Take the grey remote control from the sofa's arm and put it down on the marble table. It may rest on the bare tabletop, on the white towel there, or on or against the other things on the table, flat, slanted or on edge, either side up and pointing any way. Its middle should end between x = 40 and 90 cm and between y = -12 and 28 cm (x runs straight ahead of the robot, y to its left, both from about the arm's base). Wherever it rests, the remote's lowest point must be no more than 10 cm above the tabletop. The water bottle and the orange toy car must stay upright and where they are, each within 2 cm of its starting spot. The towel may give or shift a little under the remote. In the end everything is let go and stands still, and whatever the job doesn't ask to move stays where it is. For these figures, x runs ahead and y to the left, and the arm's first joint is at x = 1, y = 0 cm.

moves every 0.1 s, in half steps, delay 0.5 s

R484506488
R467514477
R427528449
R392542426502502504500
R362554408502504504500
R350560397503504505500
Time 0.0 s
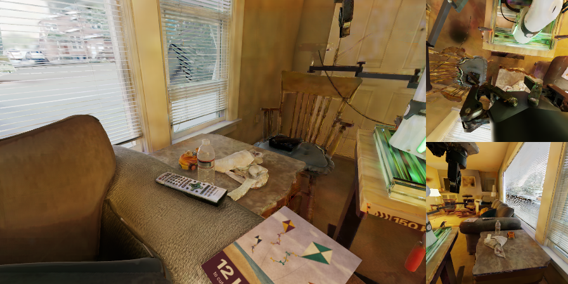C524 R616483440518598495456504410088e685403356

R345564395503506505500
R343564394502506507500
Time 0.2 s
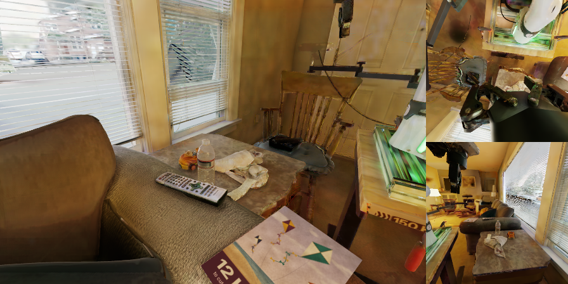C524 R613484438518598495457503410088e684403356

R343564394500506506500
R342564395500506506500
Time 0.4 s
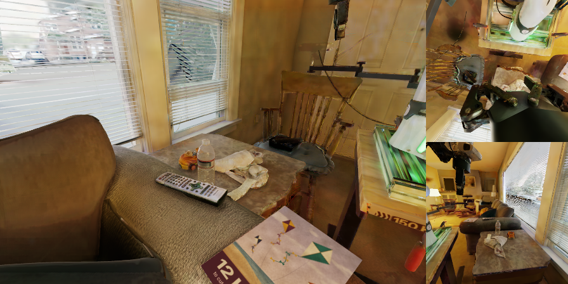C524 R604487431517598496457503410088e683402358

R339562395500506506500
R333560396499508507500
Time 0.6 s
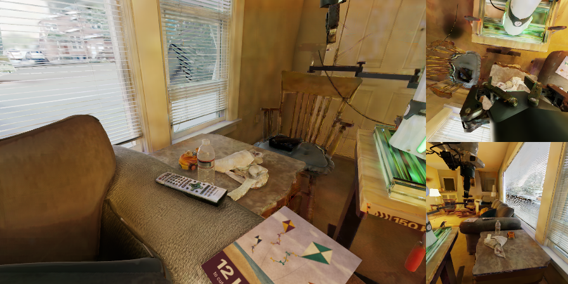C524 R592491423515599497457504410088e680400360

R330562393499508507500
R329562392498508506500
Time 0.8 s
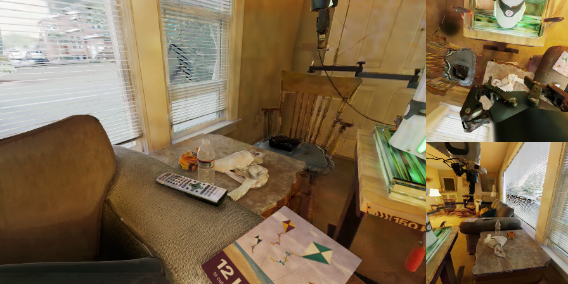C524 R581496415513599497456504410088e675398363

R327566390498508506500
R326566389498508506500
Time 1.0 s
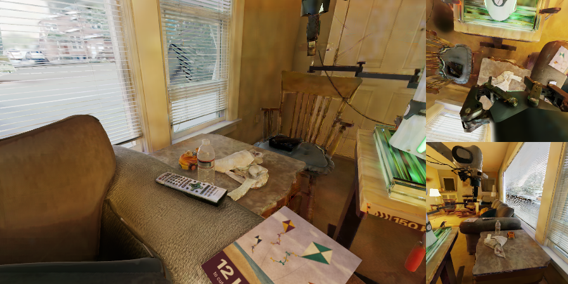C524 R570501407511599499456504410088e669396366

R326570392498506506500
R326572395500506506500
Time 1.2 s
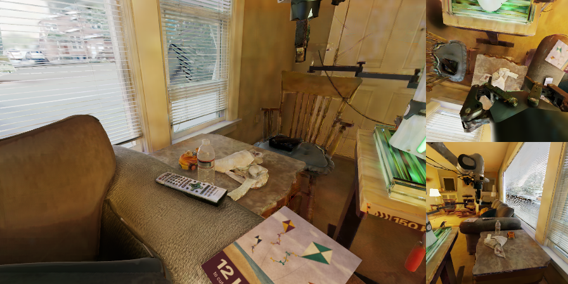C524 R559505400509600500455504411088e661395369

R326574398500506506500
R325578396500506503500
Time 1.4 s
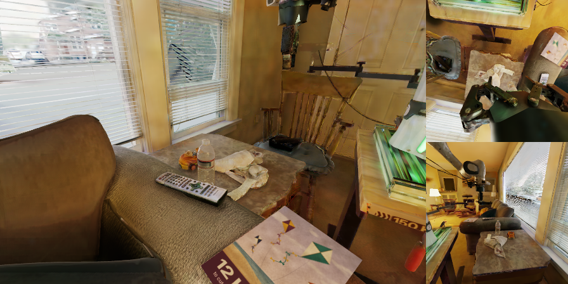C524 R548510391507600500454503411088e651395373

R325582396500504503500
R325586396500504503500
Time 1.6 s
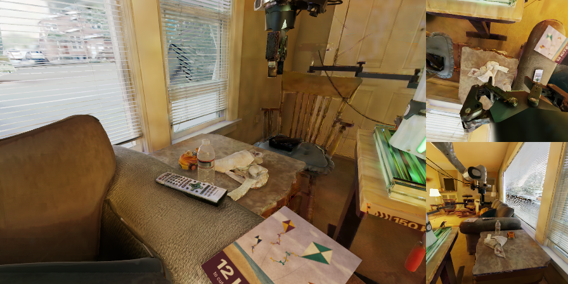C524 R536514383504600499453501412088e640396376

R337588404
R349588415
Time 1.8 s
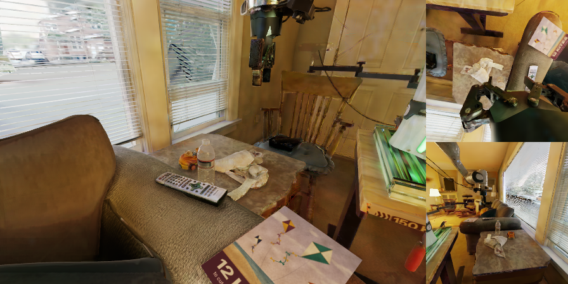C524 R525519375503600500452501412088e629398379

R380578440
R405566459
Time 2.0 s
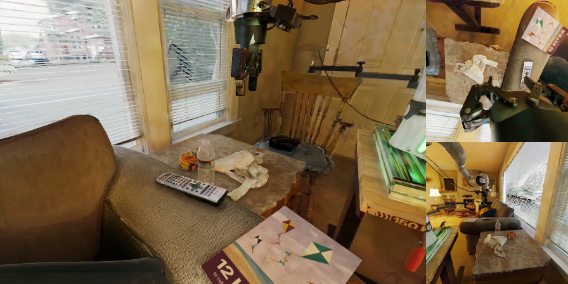C524 R514524367502600500452501412088e618403381

R441542482504504498500
R463520497504504498500
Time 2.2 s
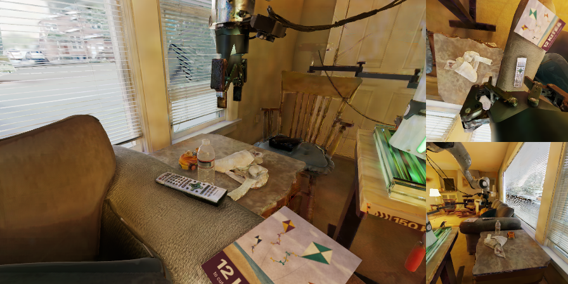C524 R503530359500600499452500412088e607410382

R482504505507504498500
R491496508507504498500
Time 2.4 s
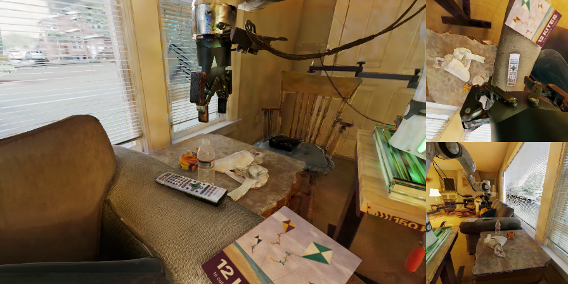C524 R494536352499600498452498412088e598417381

R496494507507504498500
R499496507505502497500
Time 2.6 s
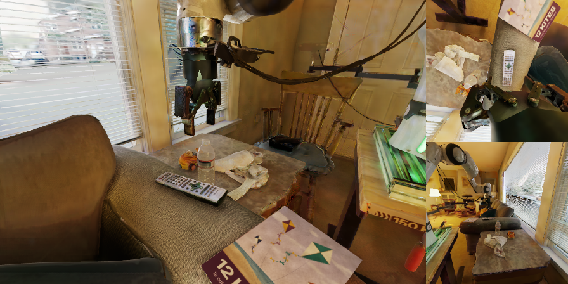C524 R489541350499600497452497412088e593422380

R499500504505502497500
hold
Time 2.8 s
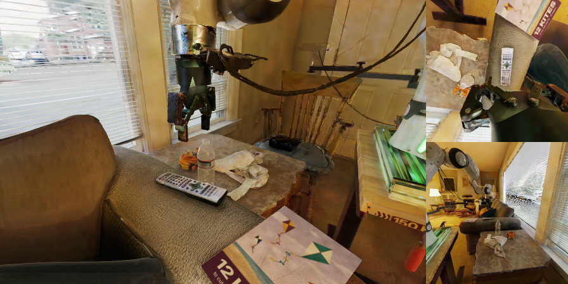C524 R487542349499600497451497413088e591424380

hold
hold
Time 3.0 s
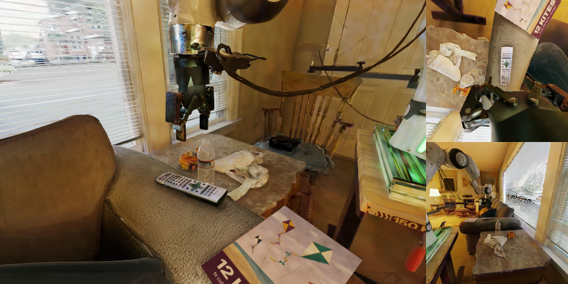C524 R487541350499600498451497413088e591424380

hold
hold
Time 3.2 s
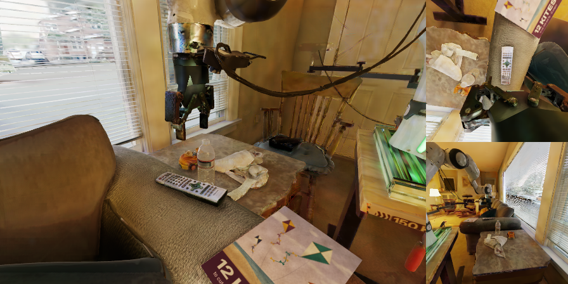C524 R487541350500600499450499413088e591424380

hold
hold
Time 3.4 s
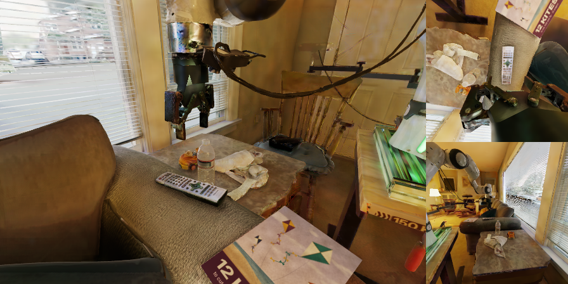C524 R487541350500600500450500413088e591425379

hold
R497514495
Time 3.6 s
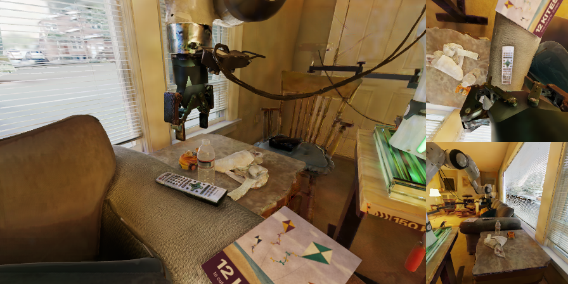C524 R486541350500600500450500413088e591425379

R492530491
R485566481
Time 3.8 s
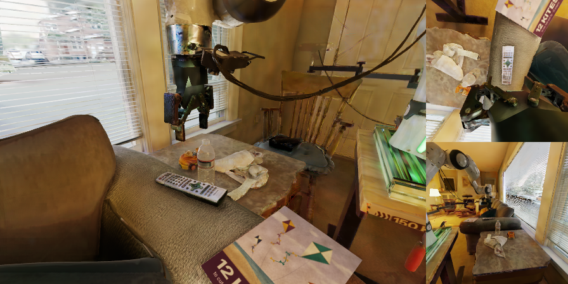C524 R486542350500600500450500413088e590425379

R476598473
R471622472
R468636472
R470628479
R472616486498500506500
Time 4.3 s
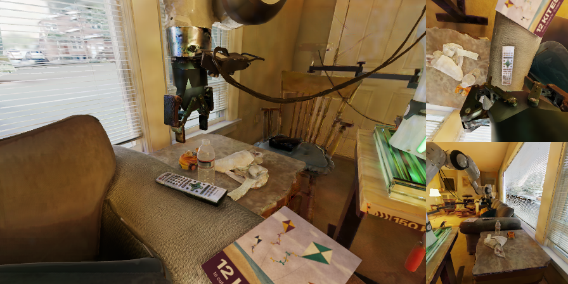C524 R486544350501600501450501413088e589427379

R475594492498500506500
R477576493498500506500
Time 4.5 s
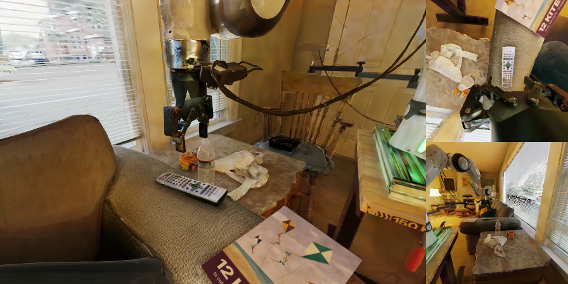C524 R486552348503600501450502413088e586431378

R478554494498500506500
R481538494498500506500
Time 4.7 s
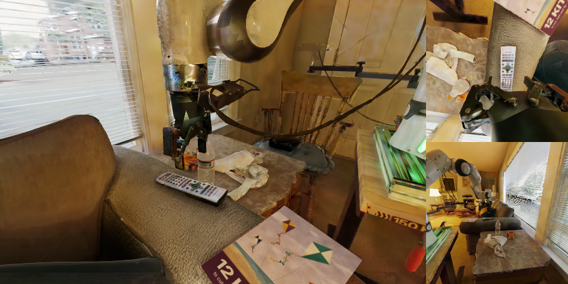C524 R485562346503600501451503413088e582437377

R483522495498500506460
R484510497499500507460
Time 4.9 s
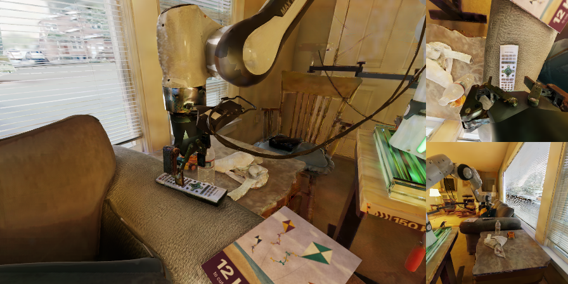C524 R485570346503600501451503413088e580443376

R486504495499500507460
R488502495498500506460
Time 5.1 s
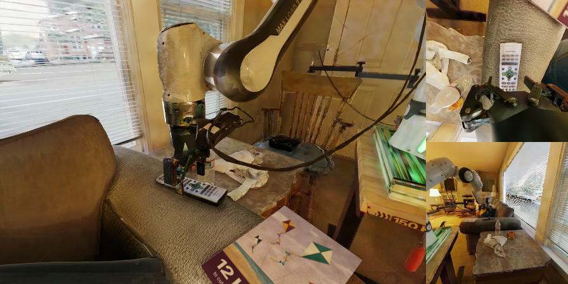C524 R484575346503600501451503413088e578446375

R493504499498500506460
R498508506499502504460
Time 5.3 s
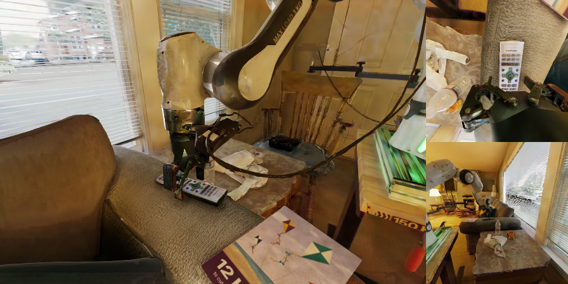C524 R484578346503600501451502413085e578448375

R499510507499502504460
R499510507499502504460
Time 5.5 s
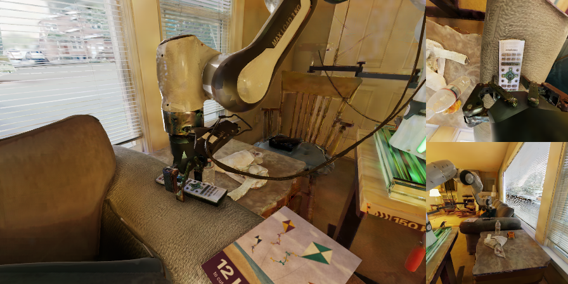C524 R483578345503600501451502413064e577449375

R499486507497502503460
R499462507
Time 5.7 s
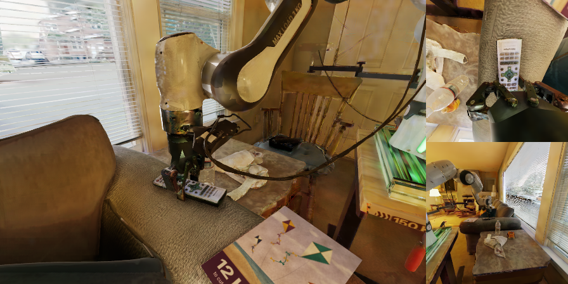C524 R482577345502600501451501413050e577449375

R502416515
R506372521
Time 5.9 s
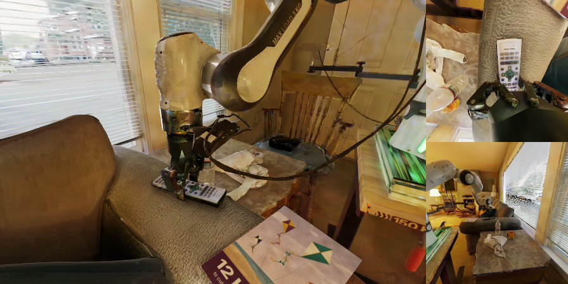C524 R482577345502600501451501413050e577449375

R515356529
R530358532
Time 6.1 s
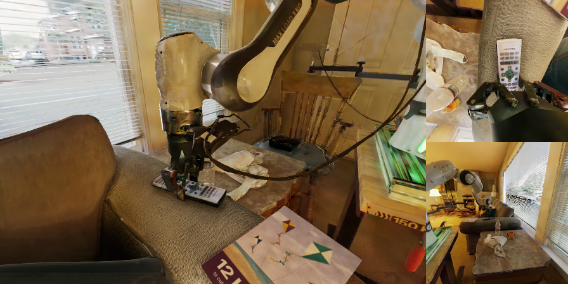C524 R482577345502600501451501413050e577449375

R538398520497498495490
R540438506495496493490
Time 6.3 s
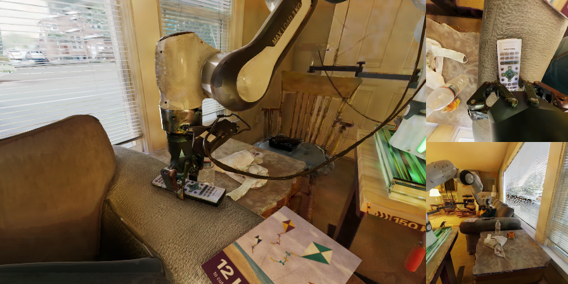C524 R481576346501600501451501413050e578447375

R538470493495494493490
R533484487492494493490
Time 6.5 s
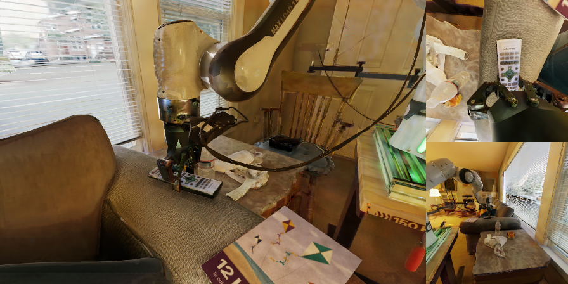C524 R479567348498600502450500414050e580443376

R529486488494494495490
R523482489493494496490
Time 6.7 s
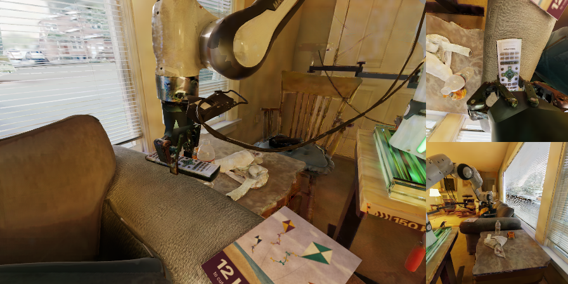C524 R479558351497600502449501414050e582438377

R518480492494496498490
R512482495
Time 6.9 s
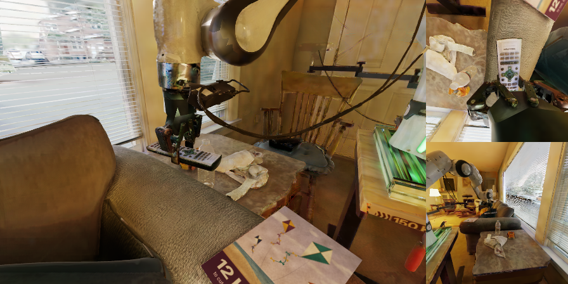C524 R480556352498600503449501414050e583436377

R508488499
R504496501
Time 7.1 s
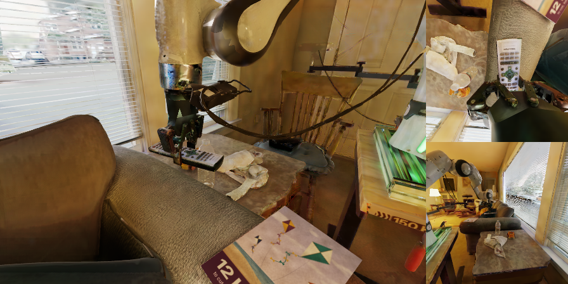C524 R481557352499600503449502414050e584435378

hold
R500504500
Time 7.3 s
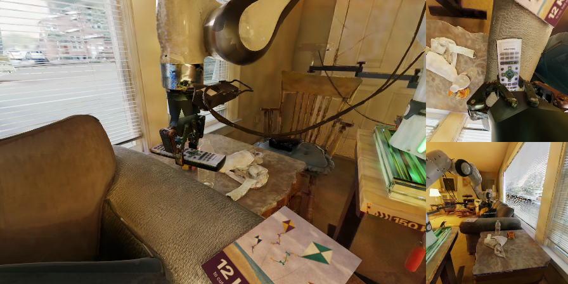C524 R482556351500600501450500413050e584434378

R497504500
R496502499
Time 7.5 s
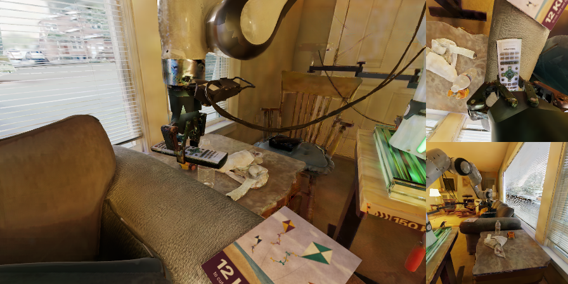C524 R483554351500600500451500413050e585433378

R496502499
R496502499
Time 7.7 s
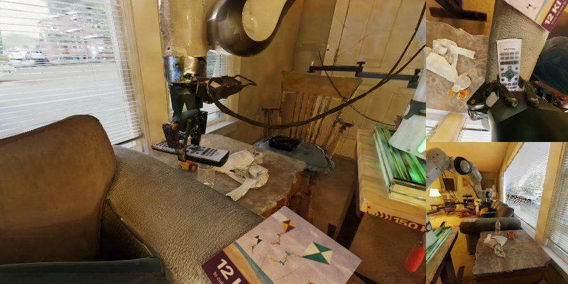C524 R484554351500600500451500413050e585432378

R496502499
R496502499
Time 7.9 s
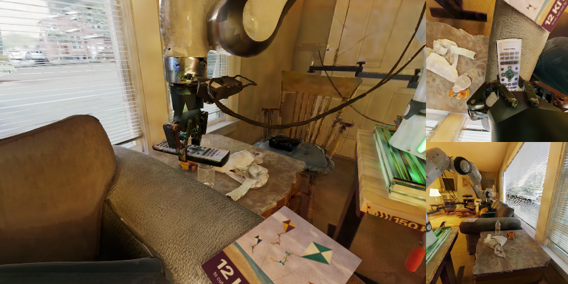C524 R484554351500600500451500413050e585432379

R496502499
R500500518
R504500538
R514498581
R523496619
R535490654
R541486675
R545482681
R550482680
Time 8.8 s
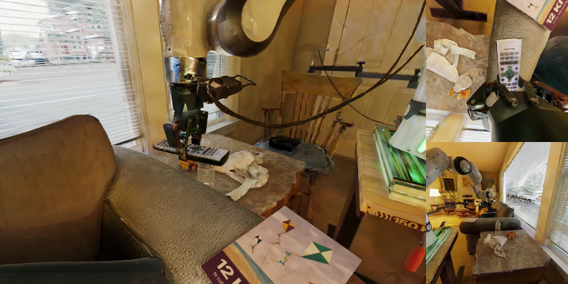C524 R484554354500600500450500413050e586432380

R549482677
R548484673
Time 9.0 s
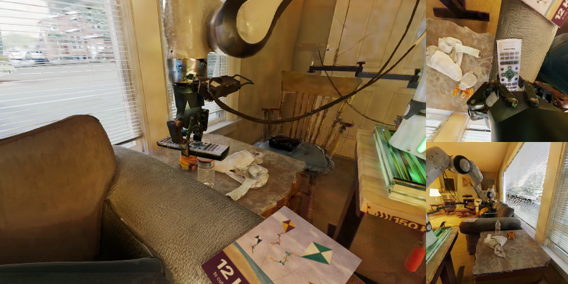C524 R485555365502600500450501413050e587431384

R546488671
R545494670
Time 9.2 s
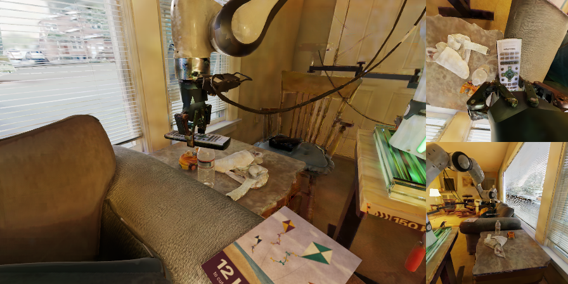C524 R488554379502600500450501413050e589429390

R542502670
R539510670
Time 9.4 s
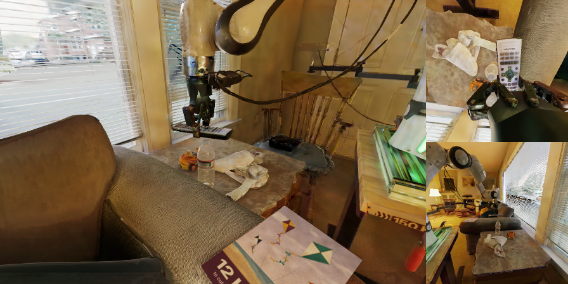C524 R491553394502600499450501414050e592427395

R535526669
R530538668
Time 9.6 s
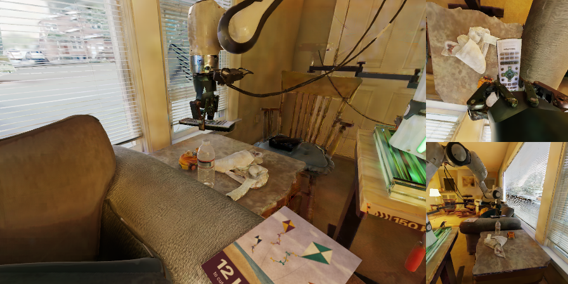C524 R494552408502600499450501414050e594425399

R522564663
R513584661
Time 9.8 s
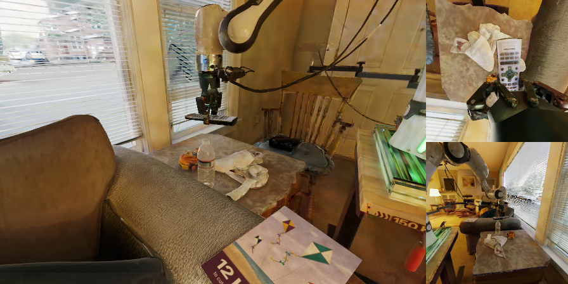C524 R498553421502600499450500414050e596425404

R505616646
R500638633502498504490
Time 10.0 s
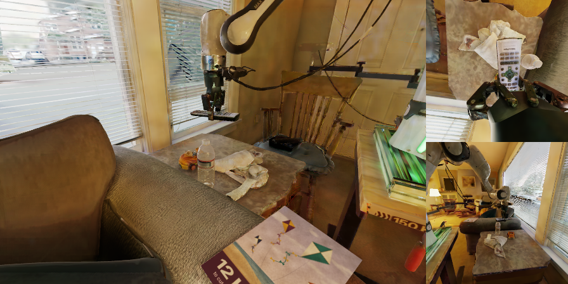C524 R502553434502600499450501413050e598425408

R492660603502498504490
R484674579503498505490
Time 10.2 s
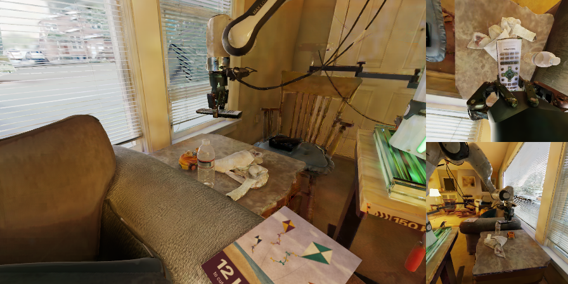C524 R507556447503600499450501413050e599427412

R476670551503496505490
R472662534505496507490
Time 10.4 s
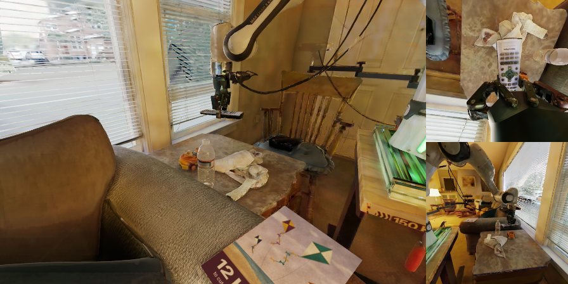C524 R510562458502600499450500413050e599432417

R472642526505496507490
R473624522506498505490
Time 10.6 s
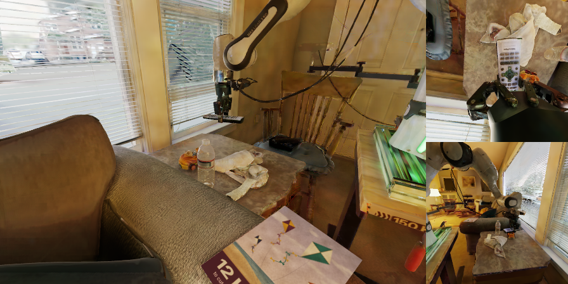C524 R512572467503600498450500414050e597439422

R476602521507498504490
R476586521509496505490
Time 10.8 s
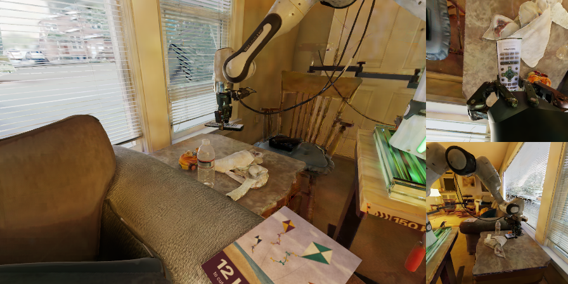C524 R513584470503600497450499414050e594448425

R477566520509496505490
R478552518509496505490
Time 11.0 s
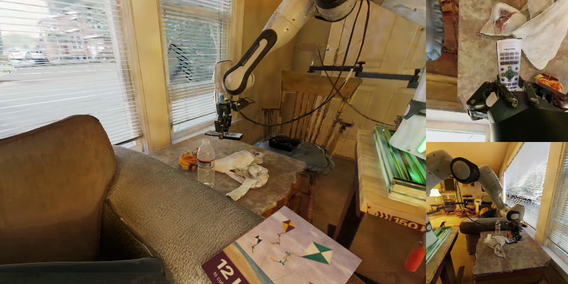C524 R512595471502600497450498414050e592457427

R481534518509496502490
R483522517509496502490
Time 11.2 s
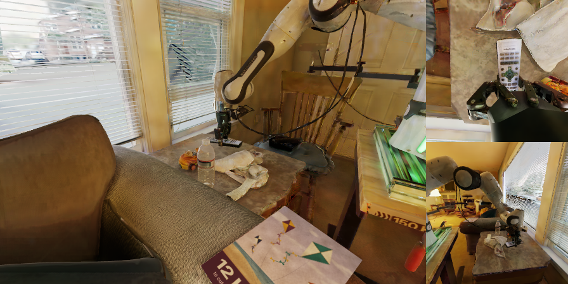C524 R512603471502600496449498414050e591464428

R485514514509496502490
R488510514507496501490
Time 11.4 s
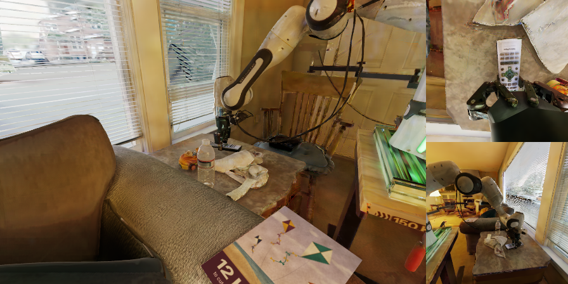C524 R511608471502600496450498414050e591469428

R492508512507496501490
R492510512507496501490
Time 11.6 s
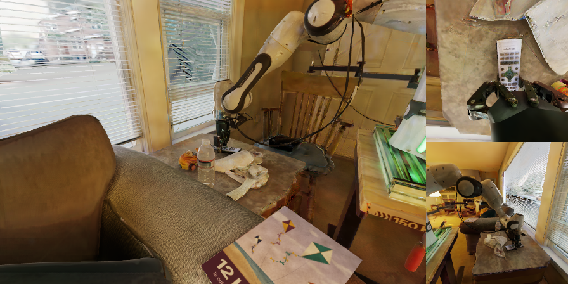C524 R511611471501600496449498414050e590472428

R495510509506498502490
R495508506
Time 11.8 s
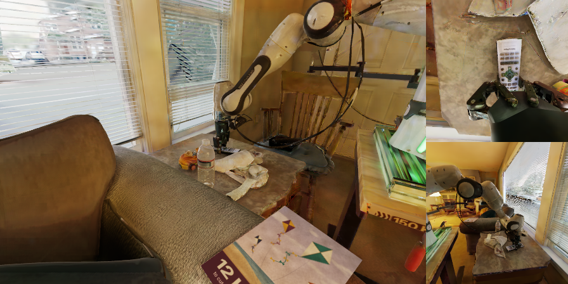C524 R510611472501600497450498414050e590473428

R497506503
R500506503
